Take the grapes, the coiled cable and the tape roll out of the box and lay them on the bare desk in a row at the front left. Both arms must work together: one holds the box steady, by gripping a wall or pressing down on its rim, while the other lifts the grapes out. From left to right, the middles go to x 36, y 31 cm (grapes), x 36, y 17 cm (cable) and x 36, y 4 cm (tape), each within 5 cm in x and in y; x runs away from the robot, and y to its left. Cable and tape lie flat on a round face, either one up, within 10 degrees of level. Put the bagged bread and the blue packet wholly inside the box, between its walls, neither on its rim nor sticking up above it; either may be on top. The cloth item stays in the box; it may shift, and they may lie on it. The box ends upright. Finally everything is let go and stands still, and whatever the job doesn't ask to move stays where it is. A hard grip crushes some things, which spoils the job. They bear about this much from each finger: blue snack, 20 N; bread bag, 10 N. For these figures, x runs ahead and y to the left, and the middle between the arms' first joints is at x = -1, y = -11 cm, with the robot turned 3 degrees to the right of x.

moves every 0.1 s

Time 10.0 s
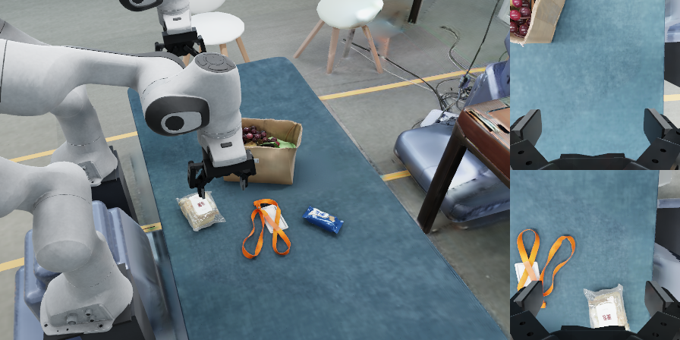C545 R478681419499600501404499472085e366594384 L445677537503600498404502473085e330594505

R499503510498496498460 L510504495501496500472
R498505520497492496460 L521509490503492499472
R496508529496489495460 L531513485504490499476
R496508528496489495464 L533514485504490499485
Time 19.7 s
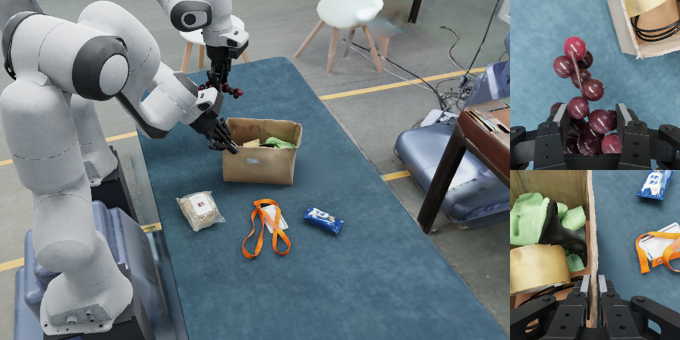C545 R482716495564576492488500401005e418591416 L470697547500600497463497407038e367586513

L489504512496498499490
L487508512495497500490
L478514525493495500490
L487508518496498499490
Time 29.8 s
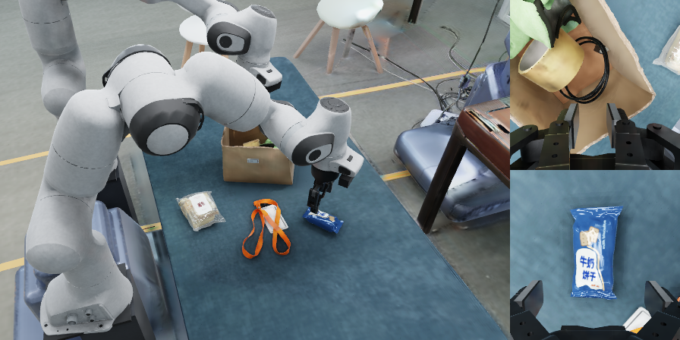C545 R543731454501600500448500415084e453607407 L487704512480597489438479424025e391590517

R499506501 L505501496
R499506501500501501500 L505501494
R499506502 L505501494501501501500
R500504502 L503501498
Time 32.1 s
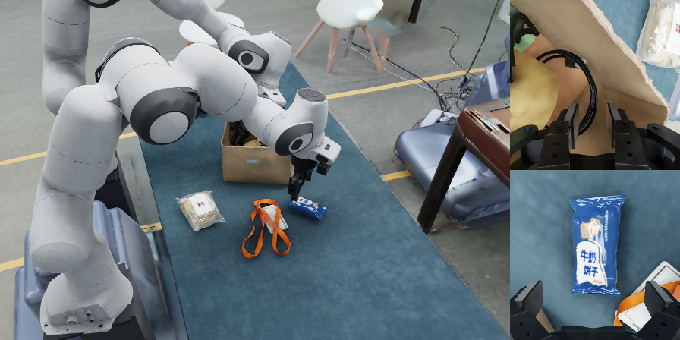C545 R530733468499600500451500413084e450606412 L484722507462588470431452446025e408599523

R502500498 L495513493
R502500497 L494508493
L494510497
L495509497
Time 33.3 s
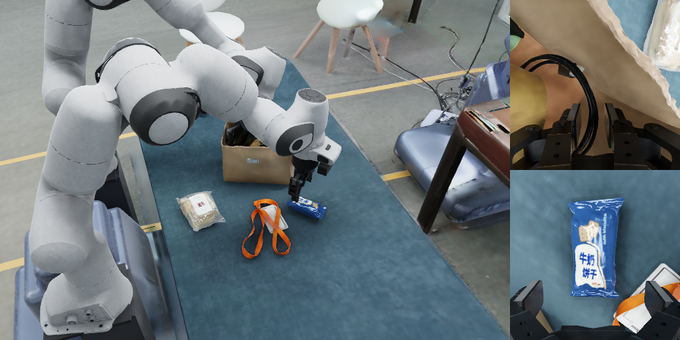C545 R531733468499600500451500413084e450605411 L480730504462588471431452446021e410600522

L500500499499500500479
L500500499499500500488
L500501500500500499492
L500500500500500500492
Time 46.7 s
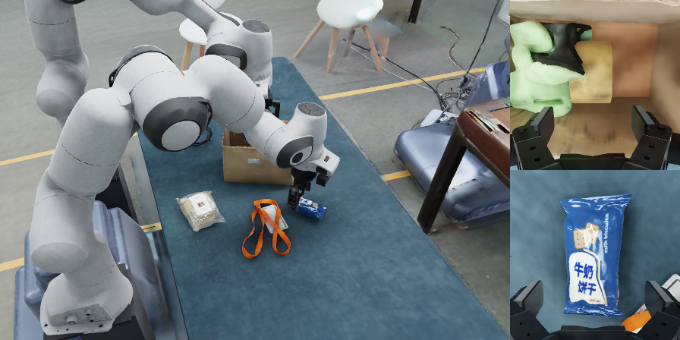C545 R530744467499600500451500413084e455610413 L499715517501600501400501503065e396592516

R501510500 L502518498
R501511500 L501519499
R501512500 L501520499
R501510500 L501519499
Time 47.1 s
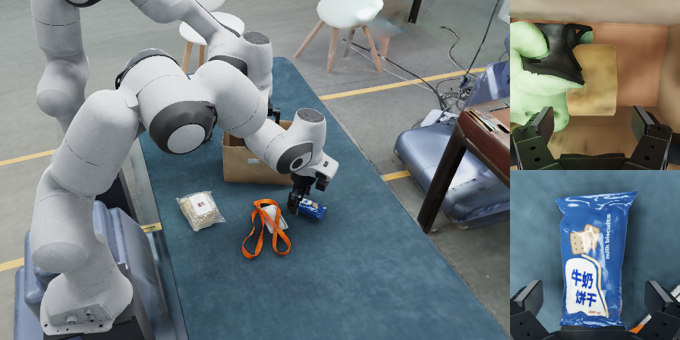C545 R530748467499600500451500413084e457612414 L500722516501600500400501503065e401594516

R501506500 L501512500
R500506500 L500513500
R501505500 L501515500
L501512500
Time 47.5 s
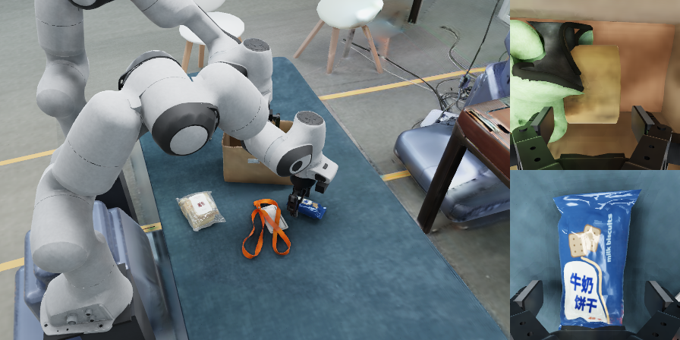C545 R530750468499600500451500413084e457613414 L500727516501600500400501503065e403596516

L501508500
L501505500
R499500500500499499466 L501506500
R499500500500499499466 L500507500
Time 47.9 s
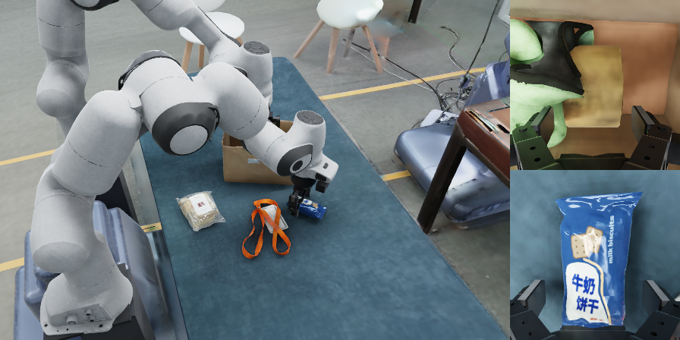C545 R531750468499600500452500412081e457613414 L500729516501600500400501503065e405596516

R500500500500500500470 L500509500
R500500499500500500480 L500507500
R501500500500500500489 L501504501500500500460
L501501501500500500460
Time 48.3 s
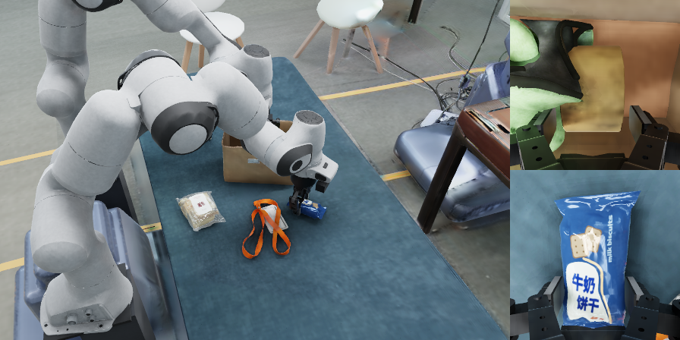C545 R531749467500600500452500412051e457613414 L500731516501600500400501503057e406597516

L501501500500500500460
L500501500500500500460
L500501499500500500460
L500501499500500500460
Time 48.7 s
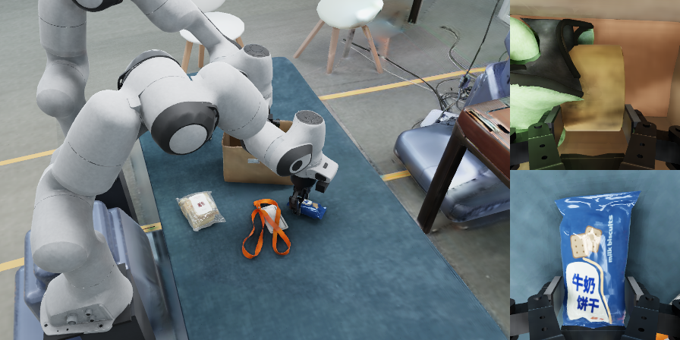C545 R531750467500600500452500412051e457613414 L500731516501600500400501503049e406597517

L500501499500500500460
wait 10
L494497500499501500490
L487494501498503500490
L483483501498503500490
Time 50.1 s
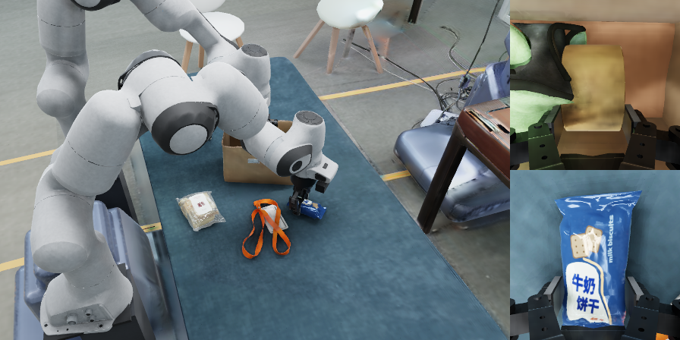C545 R531750468500600500452500412051e457613414 L497730516501600499400501506049e404596516

L486472503
L494461502
L497460501
L499466502
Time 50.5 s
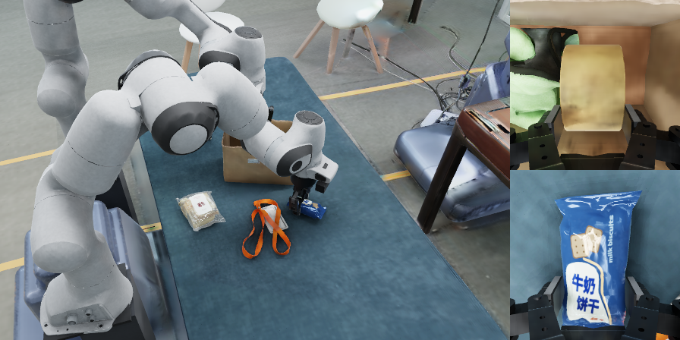C545 R531750468500600500452500412051e457613414 L495717516502600499400502506049e394591516

L499466502498499501490
L498465501497498502490
L498460501497498503490
L497459502496497504490
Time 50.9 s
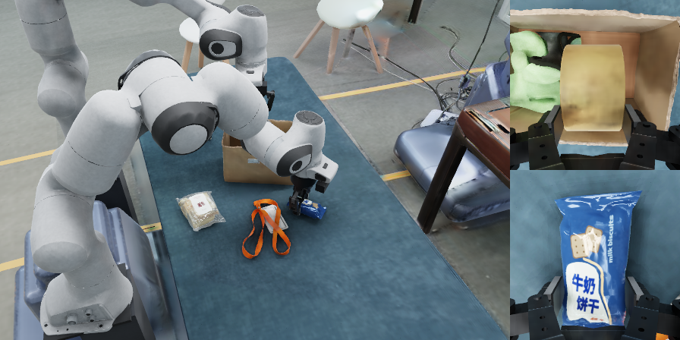C545 R531750468500600500452500412051e457613414 L495703516499600495400499503049e388589516

L496461502495495504490
L496461503495495504490
L496473502497497503490
L487479504495494507490
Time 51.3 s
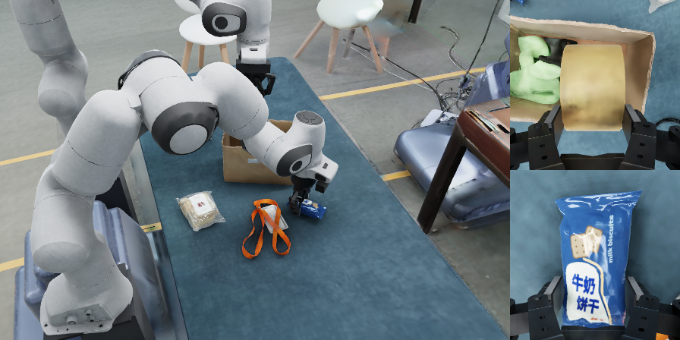C545 R531750468500600500452500412051e457613414 L494691517495599490400495498049e384588516

L477482507492490511490
R500489500 L470485512490488513490
R499479500 L469491512491488512490
R497466502500506500500 L469501508492490511490
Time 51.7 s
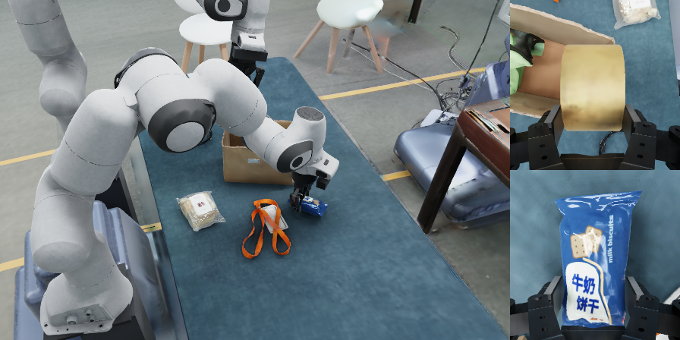C545 R531747468500600500452500413051e456612414 L484687520481595477404477483049e383588517

R494462504500510501500 L474501507492491509490
R494467504500510501500 L479497507494493508490
R494468504500511500500 L479497507494493508490
R494466504500512500500 L479498506494493508490
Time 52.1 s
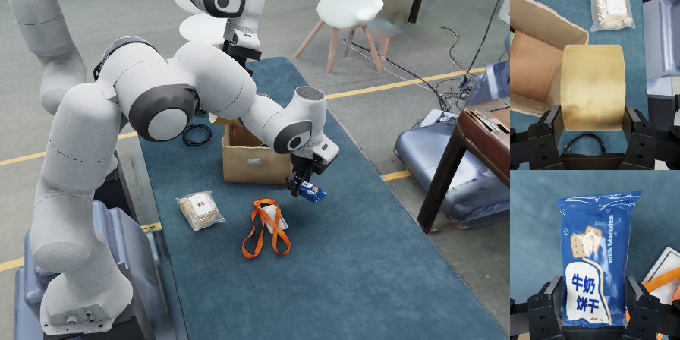C545 R530731470500600501437501423051e448605413 L473689523471589465412461473049e383588519

R493462504499512500500 L478498506493492508490
R495476503499507500500 L486497505496495505490
R495479504500507500500 L487499503496495505490
R494477505500512501500 L484500503495494507490
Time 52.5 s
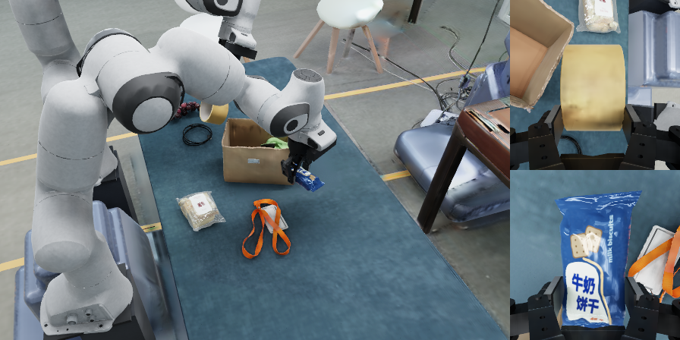C545 R528721472500600501426500432051e442600413 L467690525466584457419451468049e384588521

R493467506500512500500 L479502506493493508490
R489465512499513500500 L484508508493492509490
R486472515500515500500 L487513503494492512490
R489481512499511501500 L491513501495495510490
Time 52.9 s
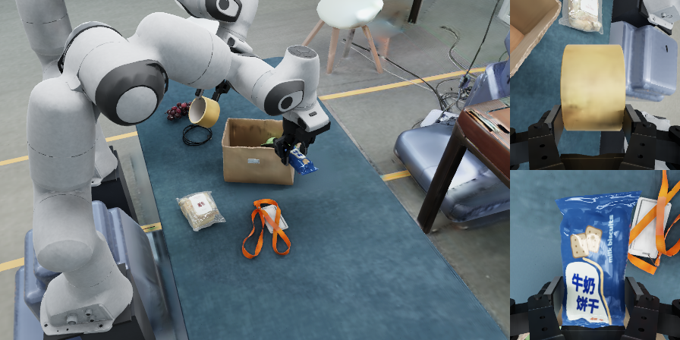C545 R524708478500600501415500448051e436597413 L460695527460574446432436464049e389590524

R487482515499511500500 L497517501495495509490
R483484519499514500500 L499520500495494511490
R484487519500511500500 L499521501495495511490
R482490520500511500500 L502523501495496510490
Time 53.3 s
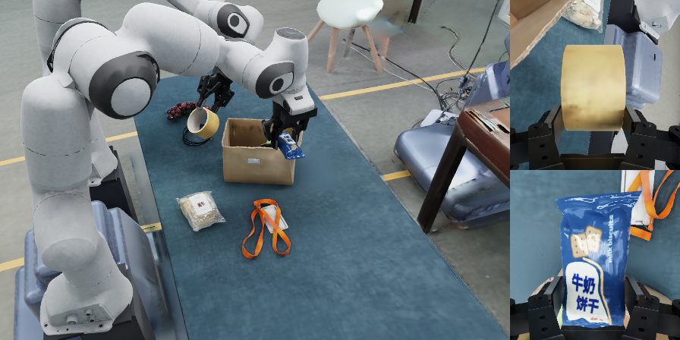C545 R517702486500600500407500463051e432595414 L459706527453564439445425464049e400595528

R483494520500513500500 L501517500496495510490
R480496524499512500500 L500518501495495510490
R478496527499511500500 L501523501495495510490
R481498525499512500500 L502521500495495511490
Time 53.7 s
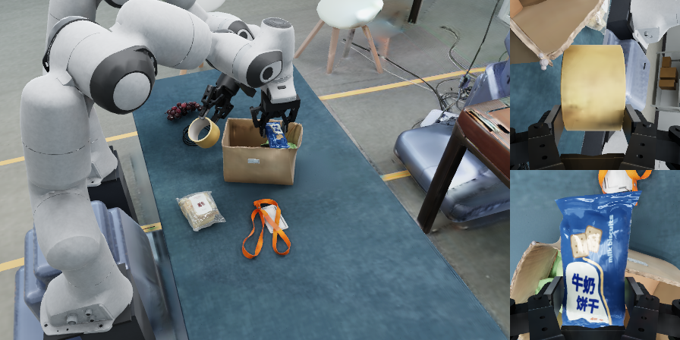C545 R509701496500600501402500481051e431595417 L459716527449553432460415464049e411603533

R481500526499512500500 L501520500496495511490
R487500516499507500500 L502510501497497506490
R488498516499507499500 L501511502497498504490
R487498517500510499500 L501511501497497504490
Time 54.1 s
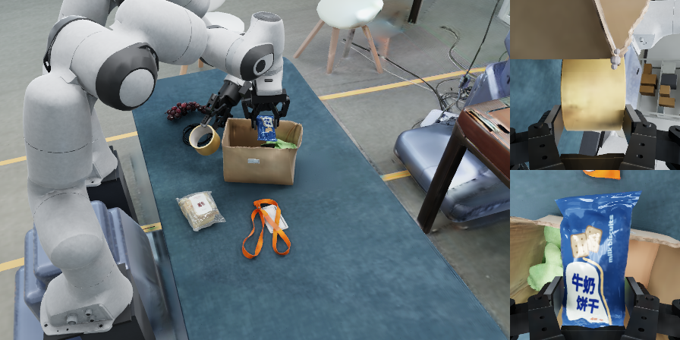C545 R503701505500600500400500494051e430596420 L459723527447545428471411466049e418610536

R482499524500510500500 L501519501497497506490
R486500518499507500500 L501516501498498504490
R494500509499505500500 L503509501
R496499506499505499500 L503505500
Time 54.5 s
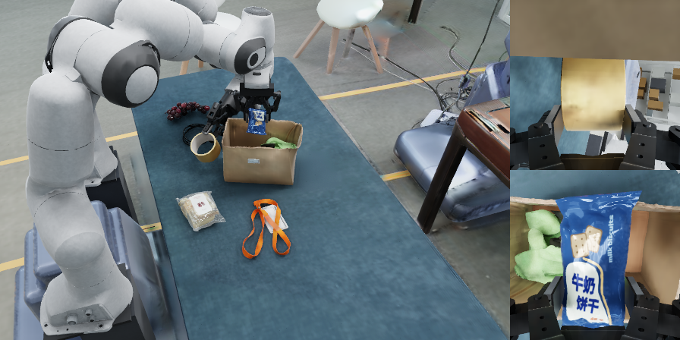C545 R499701511499600500400499504051e430597422 L459731527446541426476409466049e423616538

R492499509500504499500 L501508501
R493499508500503499500 L501509500
R497499505500502500500 L502505501
L502499501
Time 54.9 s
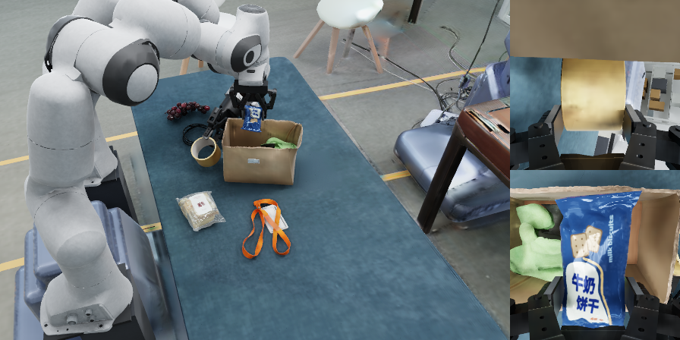C545 R496701515500600501400500508051e430597423 L459736527446541427477409466049e425618539

L501499501
L501502501
L501504501
L501504501
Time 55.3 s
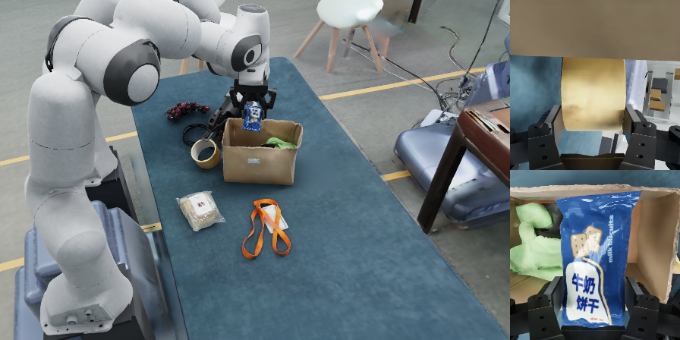C545 R496701515500600500400500509051e430598424 L458738527446541427477409466049e426619539

hold
L502498501
L502498501
L502498501
L501498501
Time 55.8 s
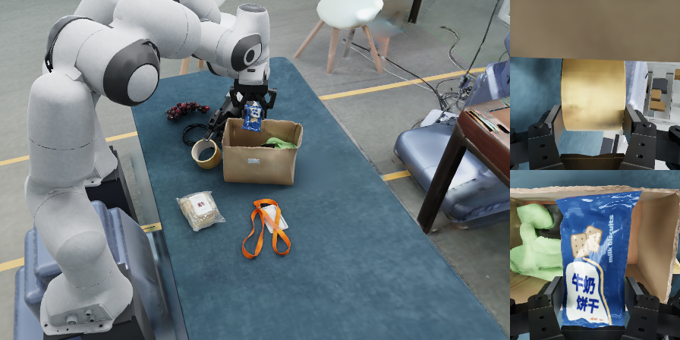C545 R496701515500600500400500509051e430597423 L459738527446541426476409466049e426620539

L500498500
L500498499
L500498499
hold
hold
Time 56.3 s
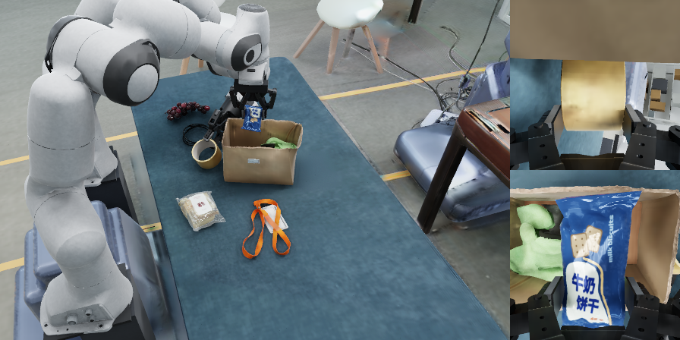C545 R496701515500600500400500509051e430597423 L459738527447541426476409467049e426620539

hold
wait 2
R498511501
R497522502
R497532503
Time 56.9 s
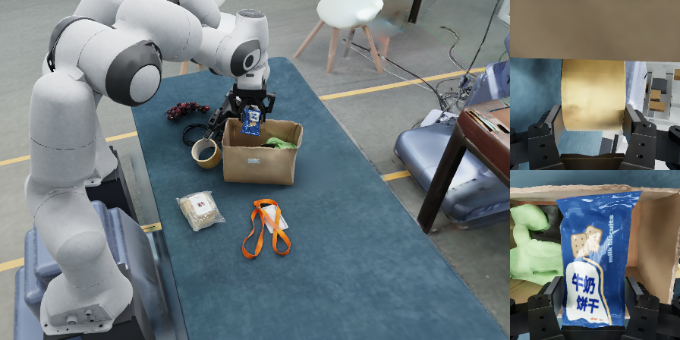C545 R495705515500600500400500509051e431598424 L459737527447541426476409467049e426620539

R499533503
R500530501
R500530501
R500530501
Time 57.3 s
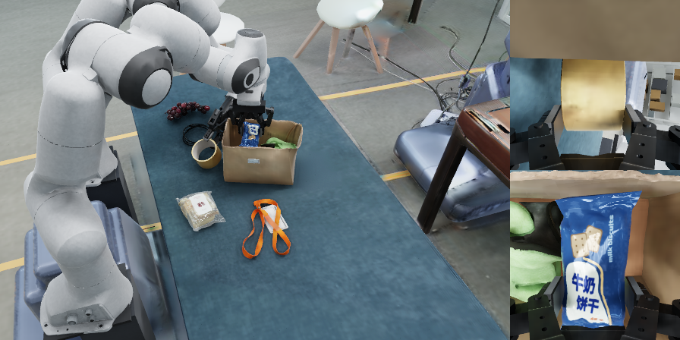C545 R494719515500600500400500508051e435602427 L459737527447541426476409467049e426620539

R501529501
R501527501
R500527501
R500527502
